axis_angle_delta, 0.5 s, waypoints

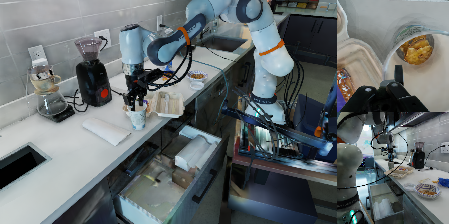R 561 407 113, 1 0 -100, 24 97 0, 49. Camera 173 1139 630, 26 -79 -56, -95 -31 0

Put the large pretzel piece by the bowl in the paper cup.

position: 0.0 -0.1 0.0; rotation: -0.18 0.48 0.86 0.5; gripper: 4.9
